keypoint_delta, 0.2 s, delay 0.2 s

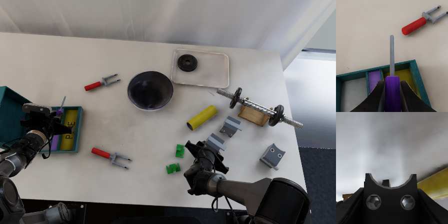R 190 809 231, 35 71 61, -82 -8 56, 52. L -361 758 331, 5 62 78, 99 8 -13, 16. Camera 867, 4 91 42, 100 -5 0

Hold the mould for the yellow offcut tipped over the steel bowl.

R492465514436532487530519459 L565469534554468499595460512
